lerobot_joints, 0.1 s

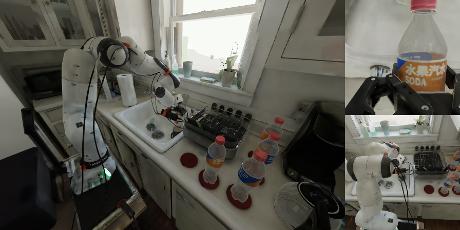R joints -2 19 7 -120 126 178 -133, 641 -13 40, 67 10 -74, -18 98 -3, 65. Camera 0 -594 563, 58 61 -54, 73 -69 0
{"j1.pos": -2.5, "j2.pos": 19.1, "j3.pos": 6.6, "j4.pos": -120.0, "j5.pos": 125.8, "j6.pos": 177.7, "j7.pos": -132.9, "grip.pos": 77}

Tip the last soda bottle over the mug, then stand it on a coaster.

{"j1.pos": -2.0, "j2.pos": 18.5, "j3.pos": 6.0, "j4.pos": -119.6, "j5.pos": 126.3, "j6.pos": 177.7, "j7.pos": -134.1, "grip.pos": 30}
